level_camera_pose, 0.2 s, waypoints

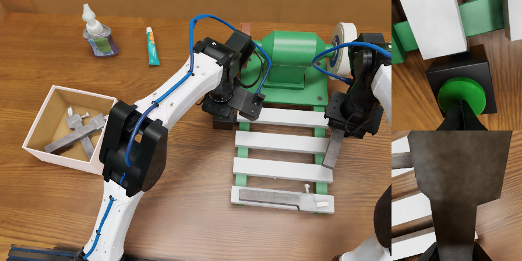R 281 698 313, 1 100 -2, 91 -2 -41, 24. L 25 768 416, 6 99 10, -36 11 -92, 0. Camera 846, -5 91 42, 100 6 0
R570675328501600498591498459024 L506692354506599510464511408000

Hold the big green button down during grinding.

R565675322496600495584500446000 L506686353507599509464511407000
